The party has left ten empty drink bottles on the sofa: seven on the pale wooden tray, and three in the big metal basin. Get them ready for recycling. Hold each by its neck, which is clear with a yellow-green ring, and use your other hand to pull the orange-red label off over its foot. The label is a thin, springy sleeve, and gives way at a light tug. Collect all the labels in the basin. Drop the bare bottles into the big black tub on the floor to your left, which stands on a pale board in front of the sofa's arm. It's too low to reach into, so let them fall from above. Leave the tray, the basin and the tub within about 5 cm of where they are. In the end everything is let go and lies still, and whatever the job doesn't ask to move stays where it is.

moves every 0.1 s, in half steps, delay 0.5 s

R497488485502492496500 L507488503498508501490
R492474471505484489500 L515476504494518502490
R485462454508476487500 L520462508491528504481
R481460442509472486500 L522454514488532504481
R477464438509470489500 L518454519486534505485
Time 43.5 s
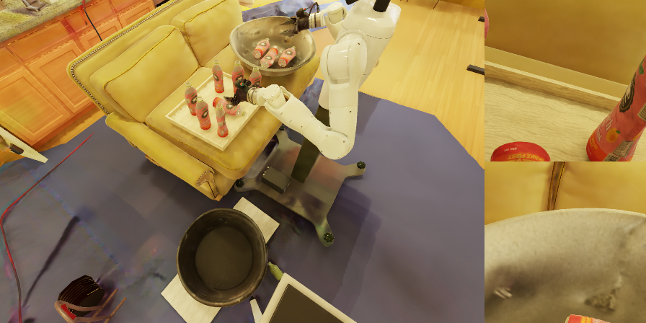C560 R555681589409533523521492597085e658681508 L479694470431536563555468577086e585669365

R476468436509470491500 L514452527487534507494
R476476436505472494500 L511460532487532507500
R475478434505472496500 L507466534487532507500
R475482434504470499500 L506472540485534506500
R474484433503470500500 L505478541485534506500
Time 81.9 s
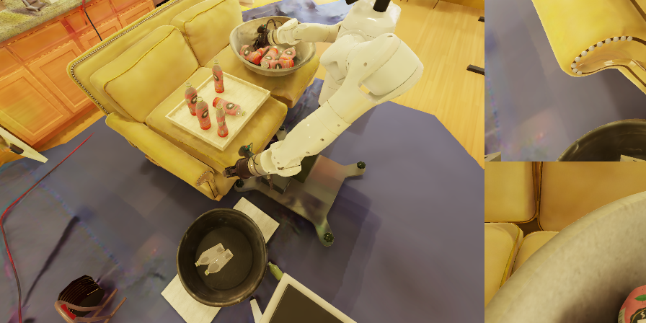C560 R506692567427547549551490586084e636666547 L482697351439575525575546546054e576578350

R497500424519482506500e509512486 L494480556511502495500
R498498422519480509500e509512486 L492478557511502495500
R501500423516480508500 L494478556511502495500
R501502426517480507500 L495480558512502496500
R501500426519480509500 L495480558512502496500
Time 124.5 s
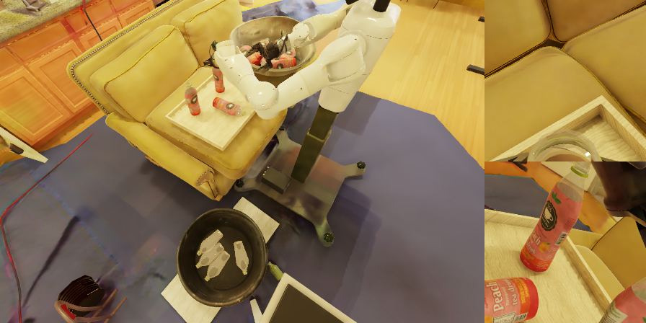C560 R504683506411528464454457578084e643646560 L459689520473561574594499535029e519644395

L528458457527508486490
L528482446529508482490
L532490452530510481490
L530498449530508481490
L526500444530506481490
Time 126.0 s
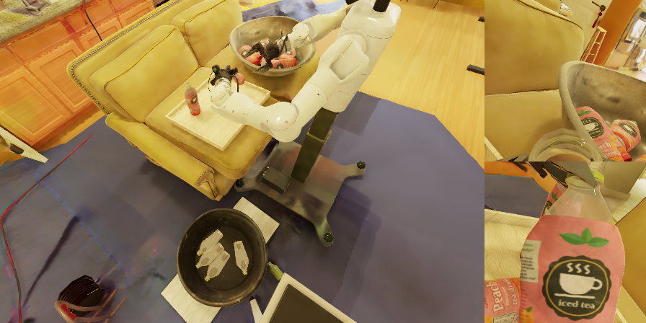C560 R504683506411528464454457578084e643646560 L475677491499514599588454507029e533641367

L497492500
hold
hold
hold
hold
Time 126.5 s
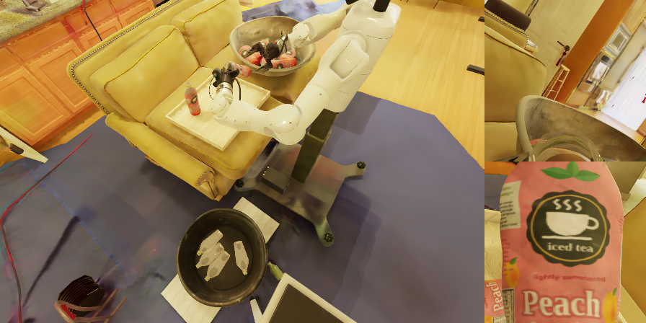C560 R504683506411528464454457578084e643646560 L479667486503497600583445496029e535641364

R479506491
R457514482498500501500
R448518476
R448522479
R458516483
R469512488
R485508493499500498490
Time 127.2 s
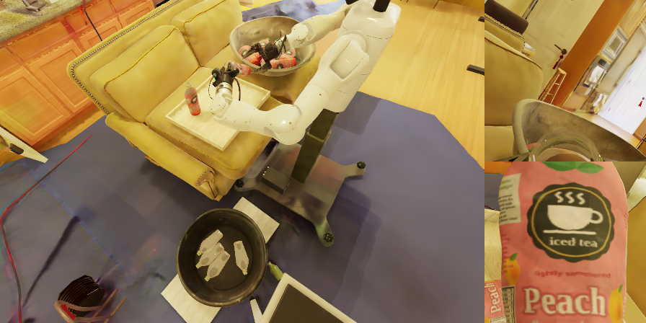C560 R500684504411528464455457578084e640649559 L478667486503496600583444495029e535641364

R495502496499500498490
R502500499500500500481
R500500497500500500481
R500500497500500500481
R502502496500500500481
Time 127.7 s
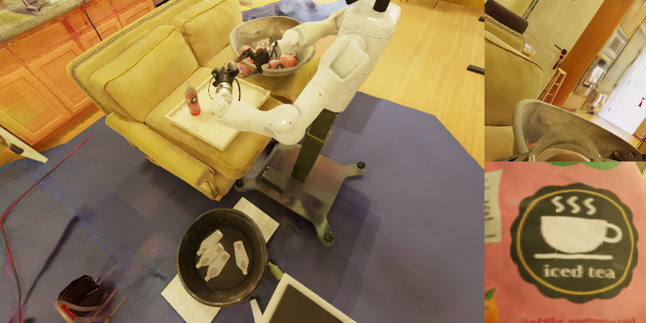C560 R491687500411527464455457578081e631655556 L478667486503496600583444495029e535641364

R502502496500498500481
R500502497499498498490
R502502499499500498490
R503502500500500500490 L496486491
R505502504 L489474481
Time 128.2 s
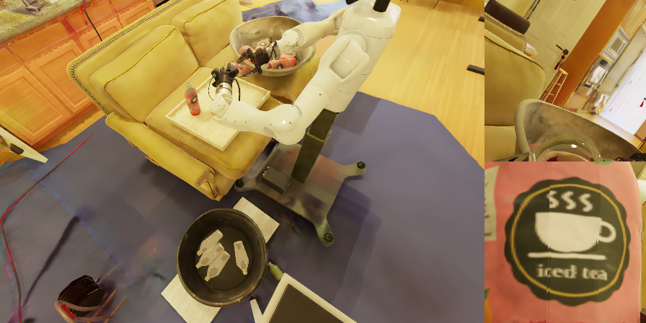C560 R490687500411528464455457579067e630655556 L478667485503497600583444496029e535641364

R507504510 L474456467
R510512520 L462442458
R511522529501504494490 L450434455502494503490
R514536539504506492490 L438428448501492504490
R511526532504504495490 L447438450500494503490
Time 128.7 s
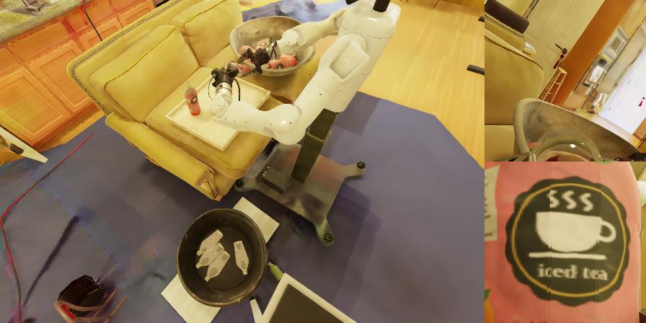C560 R491686499411526463455457578067e630655556 L478666484504497600583444495029e535640364

R509518526 L451440452
R509514523 L455444454
R508508519499500498481 L456448453
R507506517499500498481e515502497 L457450454
R521504539502502496481e528490505 L461472442492494503490
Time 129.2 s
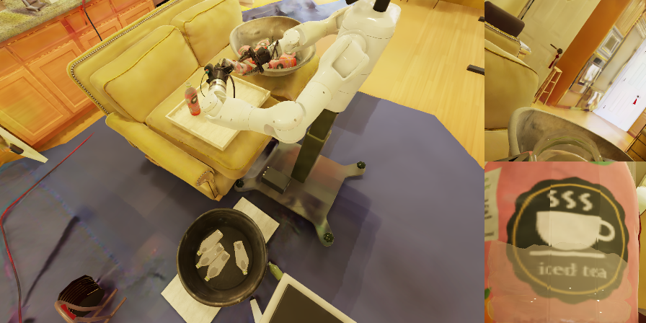C560 R493686501411526463455457578066e632654557 L472653475505497600582443494029e534635362

R532498558506502495481 L468498432485494506490
R536490568510502493481 L475520427479492508490
R536486563510502490481 L479530429476492508490
R535482566510502490481 L483538428473492507490
R534482564510500490490 L484540430473492507490
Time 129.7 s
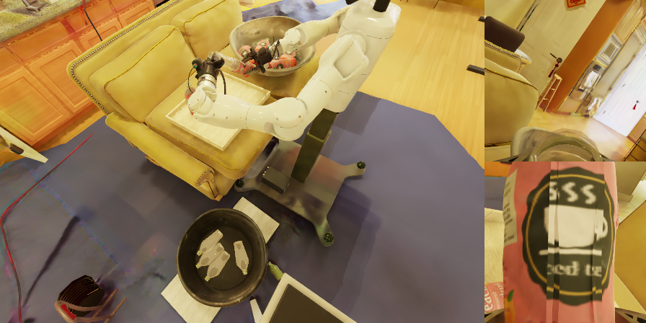C560 R496689506412529463453458578043e637651558 L464641464504498600583444495029e534630360

R533486567510502490490 L487540431474492509490
R533484567510502490490 L488542432476492508490
R535486566510502490490 L490544431476492508490
R532486565511502492490e530470501 L490544431476492508490
R532488565510502490490e529472499 L490546431473490507490
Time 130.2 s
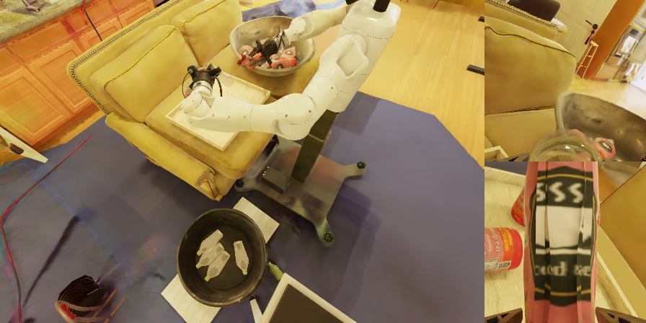C560 R506688521415540466450457575033e646642561 L460647447499518598587451510029e538622356

R533490567510502490490 L491544433474490509490
R534490572510502490490 L493544431476492508490
R533490570510502490490 L493548431476492508490
R531490571510502490490 L490546431476490508490
R533492570509502489490 L491544430474490509490
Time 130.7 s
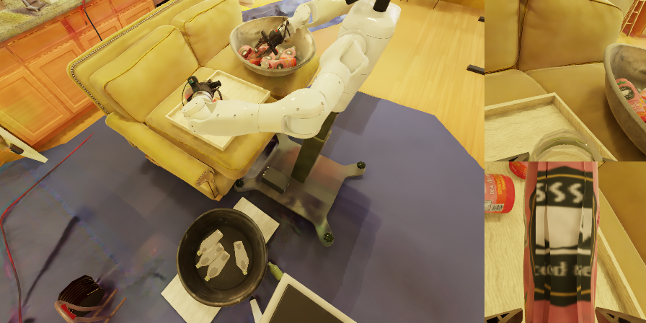C560 R515686535419550470446455571033e653633563 L459655433492535593589460522029e542615352

R534492572510502490490 L494544430474492509490e516454498
R533494573509502491490 L495544432476492508490e514454502
R533496573509502491490 L494544433476490508490
R533496573510504490490 L493544431476490508490
R534496572509504489490 L496544429476490508490
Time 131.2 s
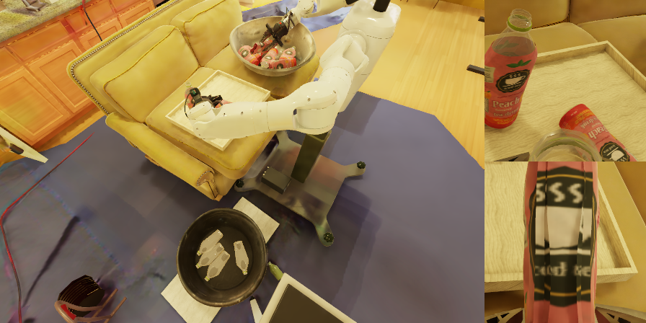C560 R524686550425560474442456568033e658626562 L457665417483552584590473535029e547607349

R533496570509502489490 L496544429477490509490
R533498573510502490490 L496542429477490509490
R531498571509504491490 L496544429477490509490
R533500570507504490490 L496542429477490509490
R533502570509502489490 L499542430477490506490
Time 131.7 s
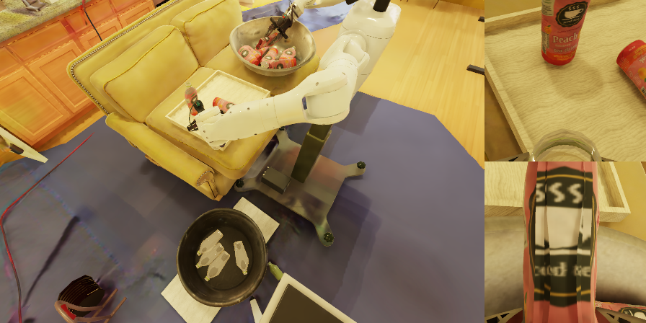C560 R534687567432571480437458565033e660622562 L456676400472567569588489546029e551597349

R532502568509502491490 L497540431479490508490
R531504567509504491490 L496540429477490509490
R532506568507504490490 L497542428477490509490
R531506567507502490490 L497540428480490510490
R532510568507502490490 L497538428480490510490
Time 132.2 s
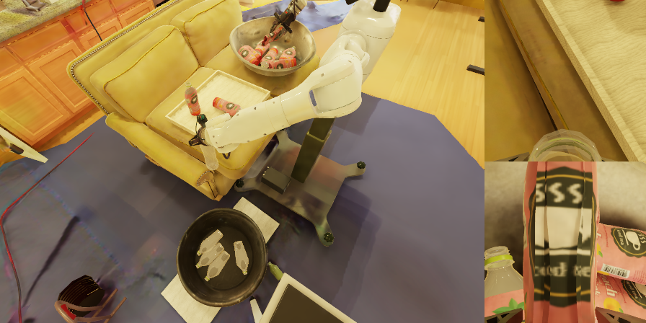C560 R543689584440579486433460563033e660621562 L455686384462576553584505553029e554592350

R531512567507504490490e482524503 L498538425477490509490
R529514565507504490490e481526504 L497538428477490509490
R530516562506504491490 L497538428480490510490
R531520564505504489490 L499538430480490510490
R530520562506504488490 L499540430480490510490
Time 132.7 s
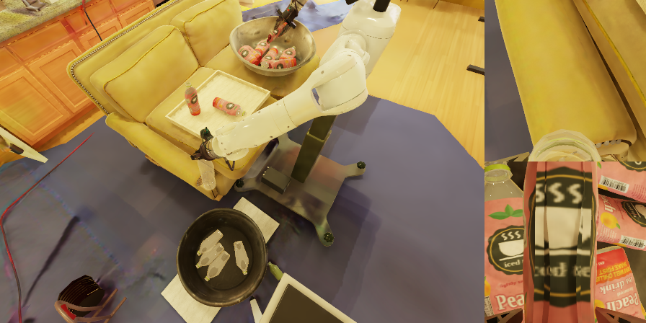C560 R551692598448585492430463561033e658623563 L454695370453580538579520557029e555590350

R528526559507504490490 L497538431480490510490
R528530556506502491490 L499538430480490510490
R517518534503502493490 L499520451487492507490
R514518529503504493490 L500518456487494507490
R512524531504502495490 L494516450486494508490
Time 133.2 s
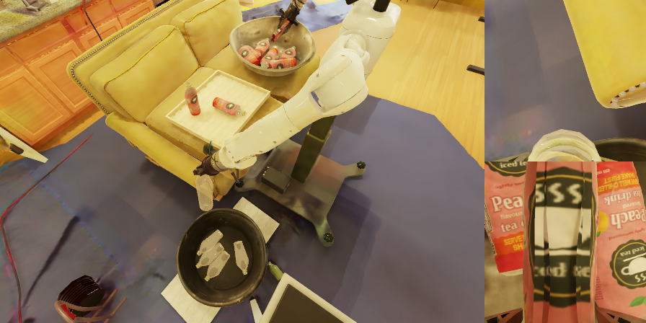C560 R561698615458591499427467560033e652628564 L453705352442580517571539558029e554591350

R517528530503502493490 L501524453486494505490
R508514519 L497510465491494504490
R503512510502502499490 L498508470492496503490
R503516510503502498490 L497508468492496506490
R504518509 L498508467491496504490
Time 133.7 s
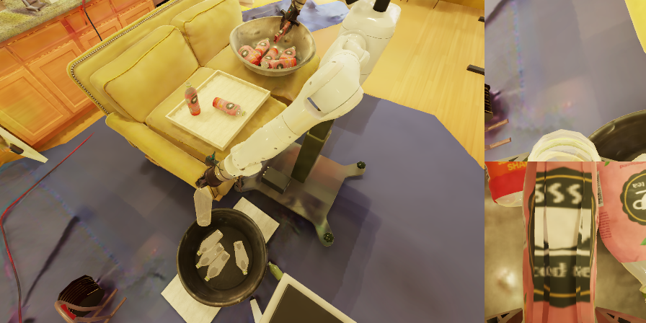C560 R566705624465594503426471560033e647632565 L453712341437577504565550557029e552594350

R503514508500500497490 L499506474492496503490
R504512509 L496504474494496505490
R502510506502502499490 L499506474495498504490
R503510508 L499504474494498502490
R503512508503500498490 L497502472492496503490
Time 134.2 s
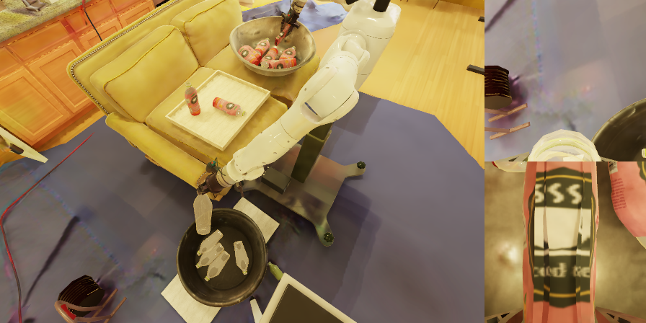C560 R567710627468595505425472560033e644633565 L453715335435576498562555556029e551596350

R502506506 L498500480494498502490
L499500486
R498496504 L498496487
R498496504 L497496490
R500496503 L499496488
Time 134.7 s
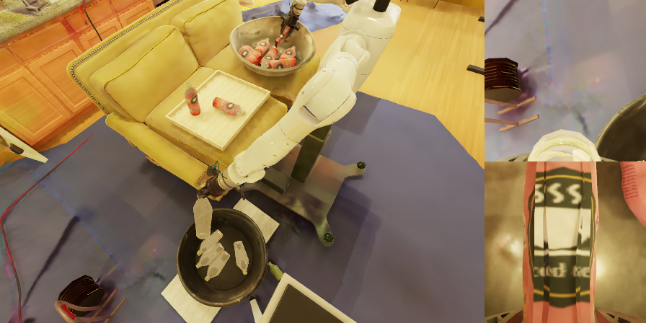C560 R568713628470595506425473560033e643634565 L452717332433574495560558556029e550598349

R500496503 L497496490
L499496491
L498498494
hold
hold
hold
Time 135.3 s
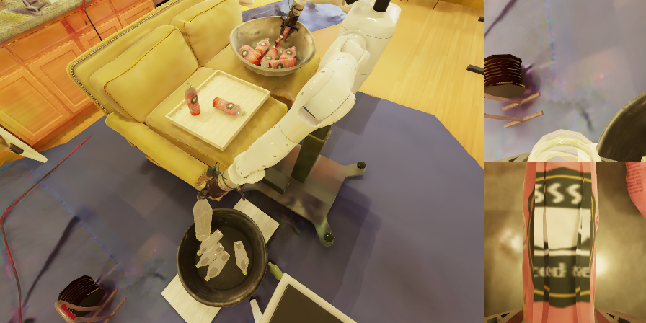C560 R568714628471595507425473560033e643635565 L452717331433574493559558555029e550598349

hold
R500504500500500500540 L500500500500500500527
R500506500500500500540 L501500502500500500527
R500506500499500498540 L499498516503500500519
R500506497499500498522 L499496530507500500500
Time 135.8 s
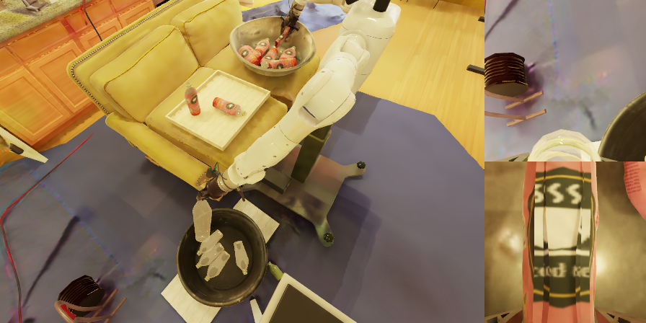C560 R568714629471595507425473560033e643635565 L452717330433574493559559555029e550598349

R497474490495498504509 L495488551512500499500
R498446480493498507500 L493484562512500499500
R499456491497498507500 L494490543507500500500
R488466477496498505500 L497492537507500500500
R479462454492496506500 L496488540509500499500
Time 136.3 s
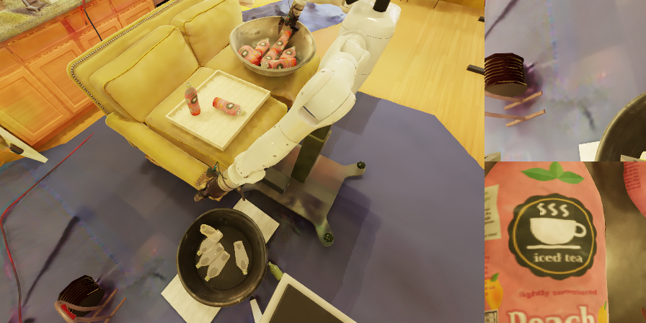C560 R568714629471595507425473560083e643634565 L452717332433574494559558556055e550598349

R477458455493496507500 L494486546509502499500
R477468455495496506500 L493486552510500500500
R474472447493496507500 L493484559512500499500
R470474441493496507500 L492482567513502498500
R471476442493496507500 L491480566513502498500
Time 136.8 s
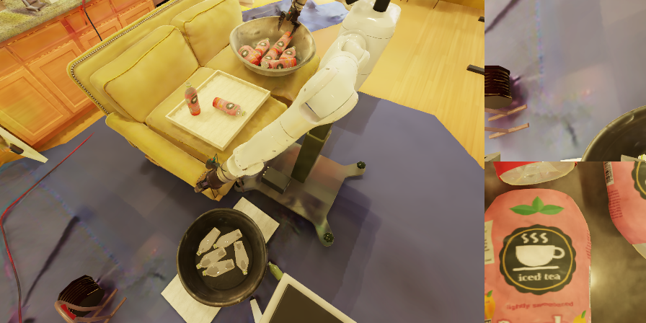C560 R566705624466594501426472561084e646632565 L452715341434575498559554560055e551596350

R467480440493496507500 L492480565512502499500
R468480442493498507500 L493478566512502499500
R466482438491496509500 L493478566512502499500
R467484440493496507500 L492478567512502499500
R467486440493496507500 L493478566513502498500
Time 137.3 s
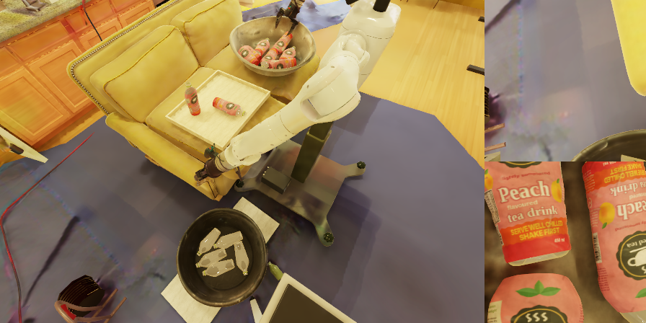C560 R559695610458591494426470561084e651629564 L450711356435576506561546565055e552595349

R466486438493496507500 L492478567513502498500
R466488438492496506500 L492478565512502499500
R466488438492496506500 L493478569512502499500
R463488438491496509500 L495478568510504497500
R464490437491496509500 L493476569512504499500
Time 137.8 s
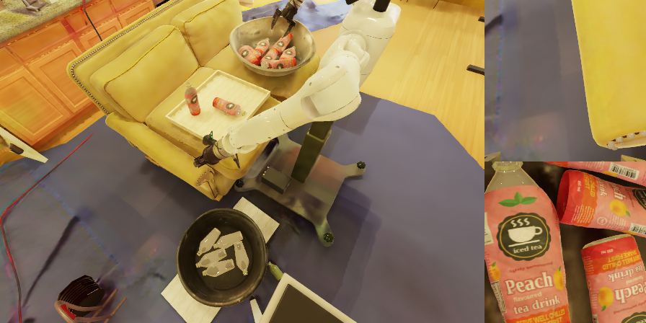C560 R551690597452587488427469561084e653628564 L449707370437576513562540568055e553594349

R466492436492496506500 L492476567512502499500
R463492435492496506500 L493478566512504499500
R462490436490496507500 L491474566512504499500
R464492437490496507500 L492474565510504497500
R464492437493496507500 L492474567510504497500
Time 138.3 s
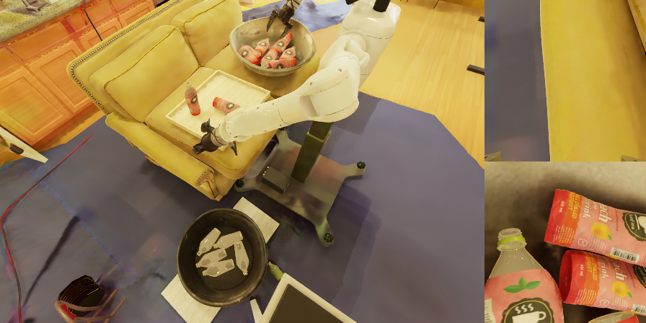C560 R541686581446582480428468562084e653629564 L447702386438576522564532570055e553596349

R463492435493496507500 L493474566512504499500
R463492435492496506500 L493474566512504499500e488510504
R463494435492498506500 L493474566510504497500
R463492435490498507500 L495476565509504499500
R465494434490496507500 L494474563510504497500
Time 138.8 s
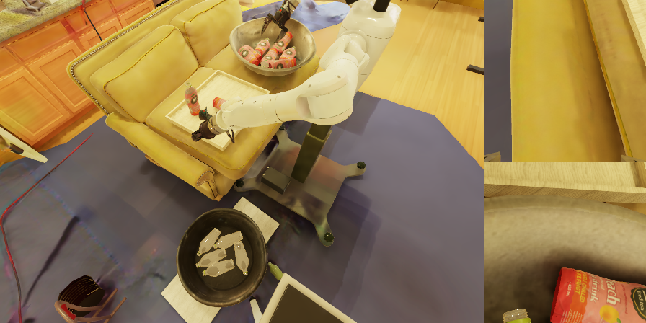C560 R532684566442577473429468562084e650632564 L445697401441575529566525571055e551599349

R464494437492496506500 L491472563510504497500
R463494435492496506500e471536494 L488470563510504500500
R463494435492496506500e470538492 L490470561510504500500
R464494437490496507500 L490470561509504499500
R463494438492496506500 L489470560509504499500
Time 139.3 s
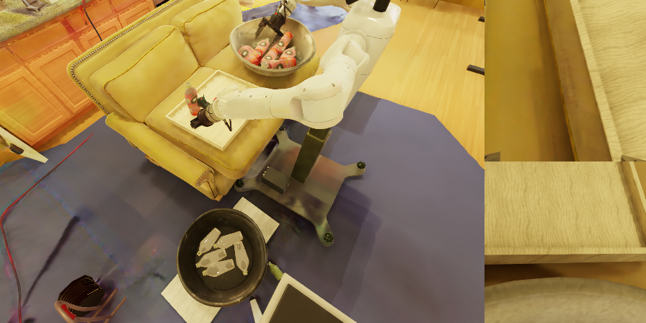C560 R523681551438571466430468564084e646636563 L444692416443574537569517571055e548604350

R463496438492496506500 L487468561510504500500
R462494436492496506500 L487468561510504500500
R463496438491498504500 L489470560509504499500
R463496438492498506500 L489470560509504499500
R463498438492496506500 L486470559509504499500
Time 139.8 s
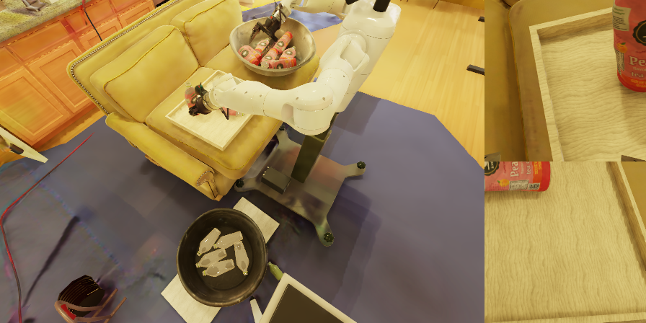C560 R513679536435565460430469564084e639644562 L442686431446572544571511569055e544612351

R479500461495496504500 L490478537506504501500
R481502467497498502500e479524485 L491480531506502501500
R477502468495500504500e477526482 L490482534504502499500
R478502459492498503500 L491482539506504498500
R486504481 L494486522
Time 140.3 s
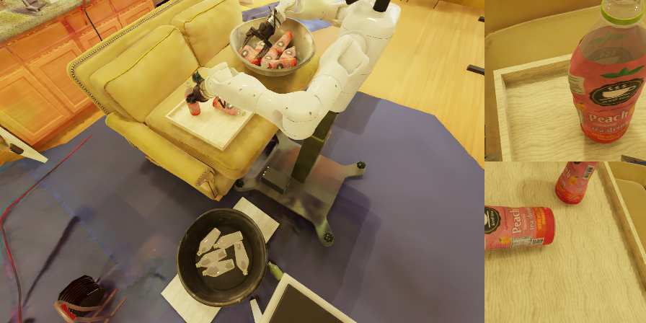C560 R504678521433558453430470565084e631650559 L440681446449570551574505567055e538622355

R487506482 L492492516
R486506483498500501500 L491494519503502500500
R488504479 L492494520
R489506485497498500500 L495498513
R492506486497498500500 L496498515503502500500
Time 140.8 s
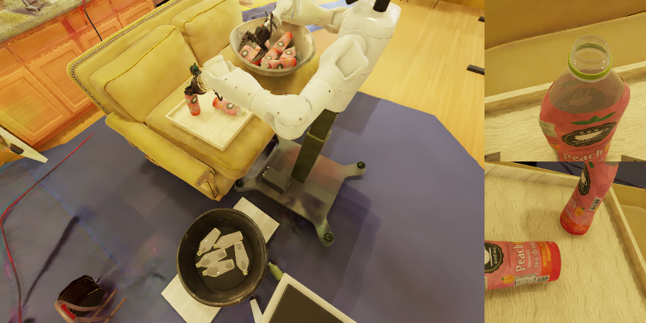C560 R499678514432554450430471565084e626655556 L438678453451568554575502566055e534628359

R491504487 L495498513
R489504485498500501500 L496496515
R491506487 L497496512
R497506492 L497498507
R501506494
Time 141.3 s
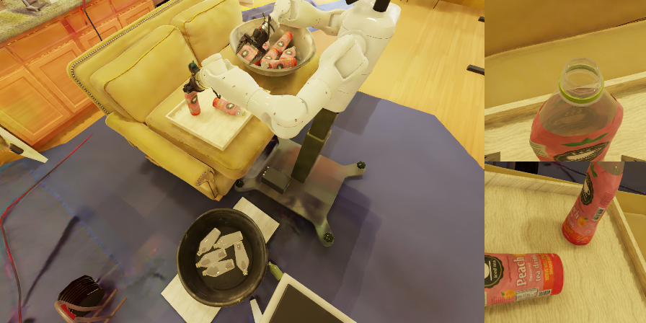C560 R496678511432553449430472565084e623656555 L437677456451567556576501565055e533630362

R500504497 Le499490498
Le499490498
hold
hold
hold
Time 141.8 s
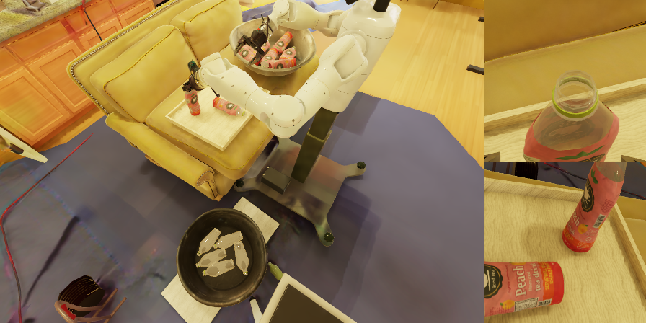C560 R494678509432552449430472565084e622657554 L436677459452567557576501565055e531631363

hold
hold
hold
hold
hold
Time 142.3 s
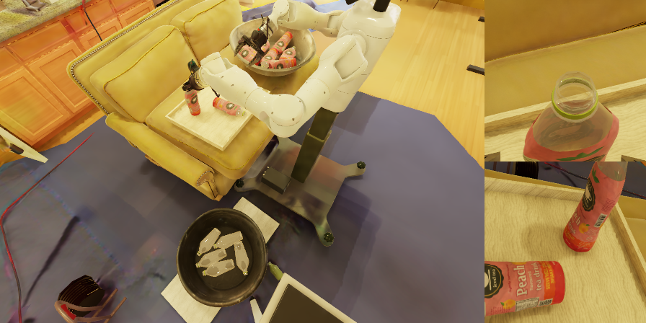C560 R494679509432552449430472565084e622657554 L436677459452567557576501565055e531630363

hold
L489512515
L475524530
L472534540
L471534535
L471534535
L471534535
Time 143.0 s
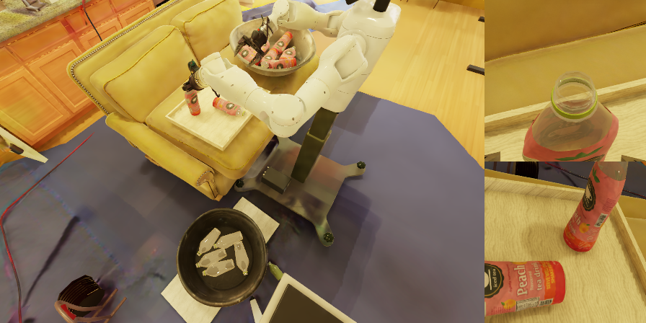C560 R494679508432552449430472565084e622657554 L435677460451567556576501565055e530631365

L475528528
L482522520
L490510510502500499490
L499504506502500499490e495492504
L498502501500500500481
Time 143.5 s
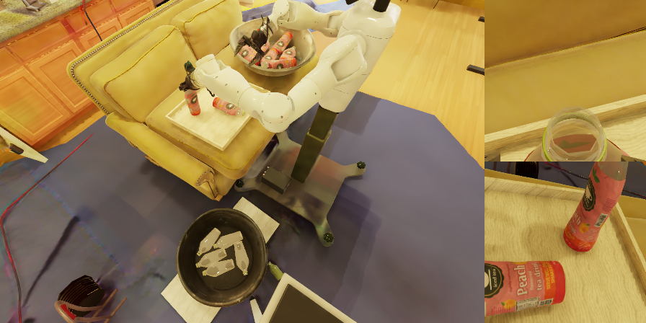C560 R494679508432552449430472565084e622657554 L428685468451567557576501564055e525637373

L500502500500500500481
L501502502500500500481
L500502500500500500481
L500502500500500500481
L503502500500500500481
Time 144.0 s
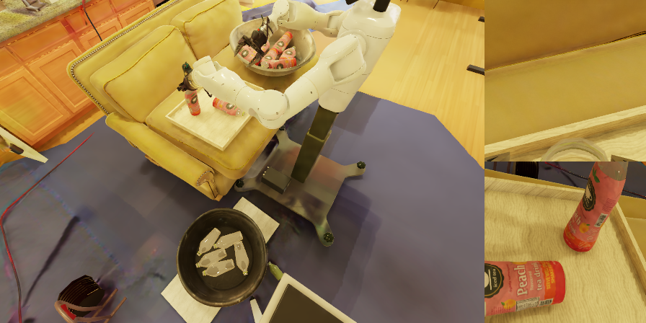C560 R494679508432552449430472565084e622657554 L425688472452566557576500565040e523638378

L501502502500500500490
L501502502499502498490
L506478501502502499490
L508456501506502498490
L525434507519510499490
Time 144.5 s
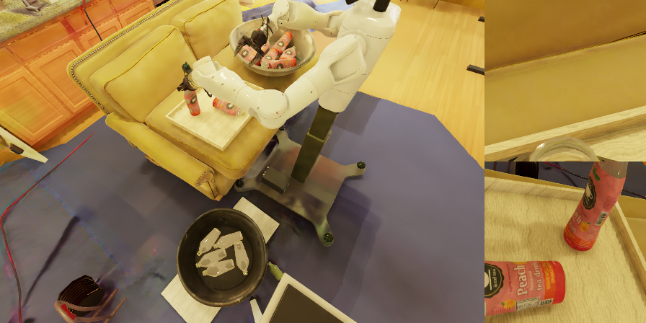C560 R494679508432552449430472565084e622657554 L425688472451566557576500565029e523638378

L541426512529516499490
L550444511532516497490
L557460514533518494490
L561476513533518494490
L561482513533516494490
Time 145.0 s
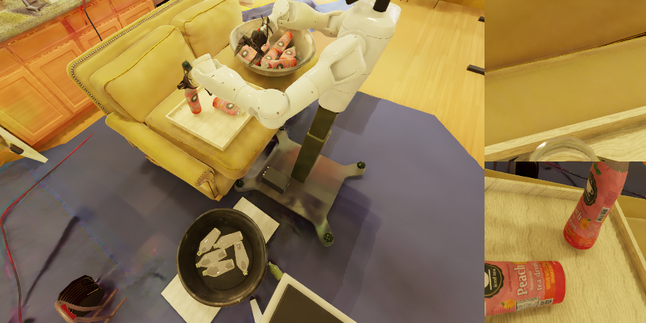C560 R494679508432552449430472565084e622657554 L427683473454565561578496563029e523637376

L567494514530516491490
L568496515530518491490
L567502514530518491490
L565508512532516489490
L561512510531516488490
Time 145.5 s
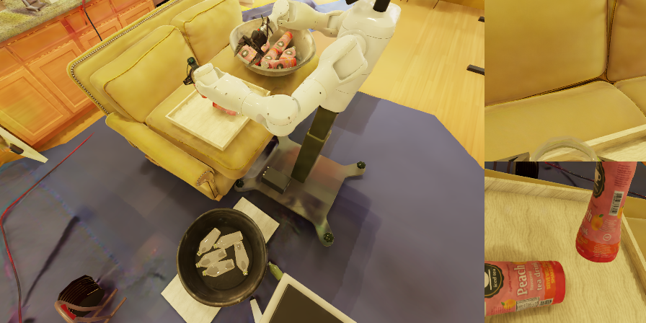C560 R494679508432552449430472565084e622657554 L441671476467545583585477546029e529634367

L560516511528516487490
L537512508517510493490
L529508506513508493490
L529496506515508494490
L529500506514508492490
